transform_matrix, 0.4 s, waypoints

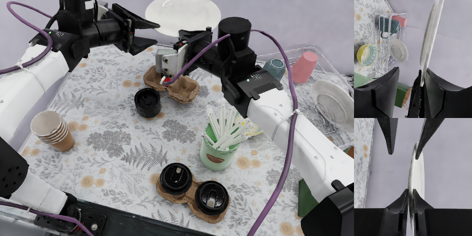R 440 84 351, 48 86 -16, 25 4 97, 5. L 451 161 335, 76 -55 -34, 31 -15 94, 40. Camera -31 -23 750, 51 13 -85, 24 -97 0
right matrix: -0.843 0.249 0.477 0.440 0.501 0.041 0.865 0.084 0.196 0.968 -0.160 0.351; gripper: 0.005
left matrix: 0.567 0.308 0.764 0.451 0.821 -0.145 -0.552 0.161 -0.059 0.940 -0.335 0.335; gripper: 0.040

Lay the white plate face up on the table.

right gripper: 0.000
left matrix: 0.562 0.274 0.780 0.465 0.826 -0.135 -0.547 0.154 -0.044 0.952 -0.302 0.347
